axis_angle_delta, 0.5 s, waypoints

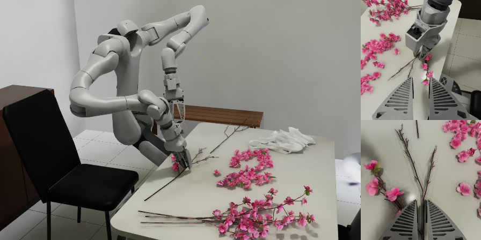R 403 -235 25, 29 28 -91, 94 -28 22, 22. L 314 -119 191, 28 -36 -89, -93 -35 -15, 39. Camera 908 -1736 831, -32 88 -34, 94 34 0

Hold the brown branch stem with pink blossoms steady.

right position: 0.4 0.0 -0.2; rotation: -0.61 -0.79 -0.05 0.7; gripper: 0.3
left position: 0.0 0.1 0.0; rotation: -0.11 0.84 0.53 0.1; gripper: 3.9
